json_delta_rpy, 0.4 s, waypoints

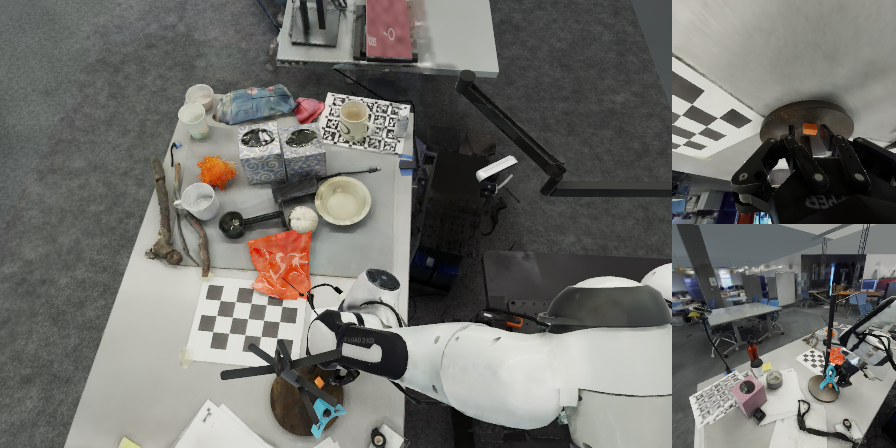R 606 20 37, 34 40 -85, -76 65 -1, 42. Camera 571 160 1085, 1 -46 -89, -100 -4 1

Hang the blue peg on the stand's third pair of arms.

{"arm": {"position": {"x": -24.7, "y": -15.4, "z": 56.4}, "rotation": {"roll": 0.9, "pitch": 0.0, "yaw": -0.2}, "grip": 0.48}}
